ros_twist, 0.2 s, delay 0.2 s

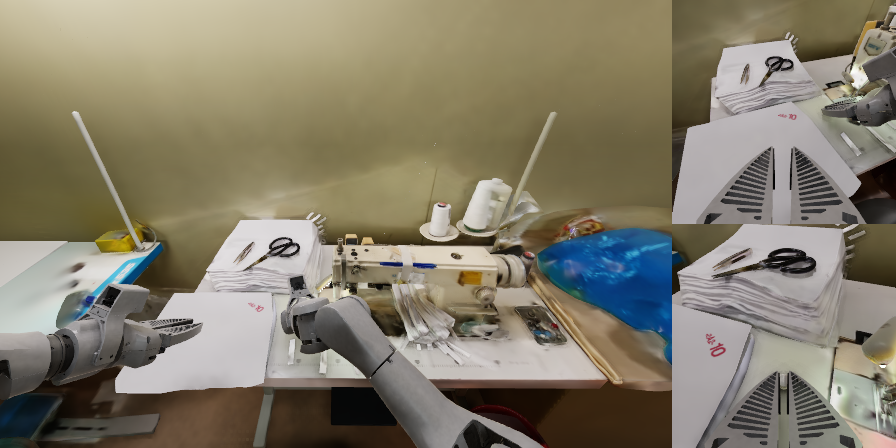R 590 146 23, 67 24 -71, 34 -94 0, 10. L 443 349 153, 70 -27 -67, -36 -93 0, 21. Base. Camera 52 24 664, 85 1 -53, 0 -100 -1

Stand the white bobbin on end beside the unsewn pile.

right_twist: {linear: {x: 0.001, y: 0.001, z: -0.009}, angular: {x: 0.00, y: 0.00, z: 0.00}}
right_gripper: {position: 0.023}
left_twist: {linear: {x: 0.000, y: 0.000, z: 0.000}, angular: {x: 0.00, y: 0.00, z: 0.00}}
left_gripper: {position: 0.023}
cmd_vel: {linear: {x: 0.000, y: 0.000}, angular: {z: 0.00}}
